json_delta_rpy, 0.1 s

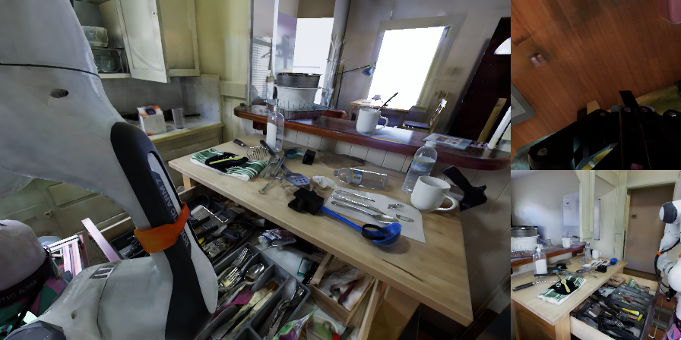R 141 -369 -128, 15 0 -99, 29 96 4, 0. Camera 177 -527 415, 60 66 -45, 75 -66 3

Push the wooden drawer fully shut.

{"arm": {"position": {"x": 0.2, "y": -0.5, "z": 0.2}, "rotation": {"roll": -0.1, "pitch": -0.1, "yaw": 0.1}}}
